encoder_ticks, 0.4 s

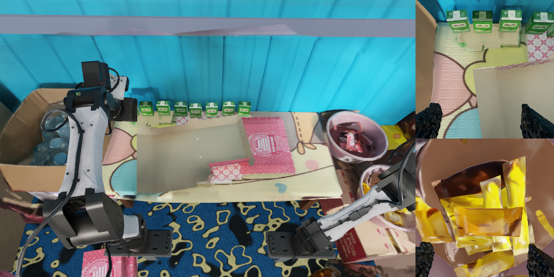R joints -65 118 97 -68 1 -41, 167 -618 87, 0 -1 -100, -42 -91 1, 75. L joints 10 78 82 -59 6 8, 338 305 264, 57 0 -82, 0 -100 0, 64. Camera -147 49 854, 55 -1 -83, 1 -100 1
1309,3387,3150,1269,2055,1583,75,2166,2930,2978,1371,2115,2140,64

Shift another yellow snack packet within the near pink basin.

1297,3417,3167,1271,2045,1566,76,2166,2930,2978,1371,2115,2140,64
